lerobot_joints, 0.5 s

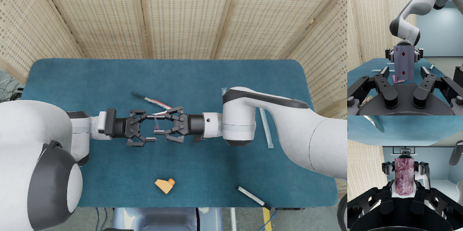R joints -33 37 42 -126 78 111 -19, 479 58 184, -7 100 0, -100 -7 0, 44. L joints -9 32 19 -130 -90 79 116, 476 76 152, 7 -100 0, -100 -7 0, 74. Camera 248 2 856, 37 1 -93, 6 -100 2
{"right_j1.pos": -33.3, "right_j2.pos": 37.5, "right_j3.pos": 42.0, "right_j4.pos": -126.4, "right_j5.pos": 78.2, "right_j6.pos": 110.8, "right_j7.pos": -18.5, "right_grip.pos": 51, "left_j1.pos": -8.7, "left_j2.pos": 32.4, "left_j3.pos": 19.5, "left_j4.pos": -129.9, "left_j5.pos": -89.7, "left_j6.pos": 78.7, "left_j7.pos": 116.3, "left_grip.pos": 87}

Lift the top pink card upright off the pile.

{"right_j1.pos": -33.3, "right_j2.pos": 37.5, "right_j3.pos": 42.0, "right_j4.pos": -126.4, "right_j5.pos": 78.1, "right_j6.pos": 110.8, "right_j7.pos": -18.3, "right_grip.pos": 52, "left_j1.pos": -8.8, "left_j2.pos": 32.2, "left_j3.pos": 19.5, "left_j4.pos": -129.8, "left_j5.pos": -89.6, "left_j6.pos": 79.1, "left_j7.pos": 115.8, "left_grip.pos": 57}
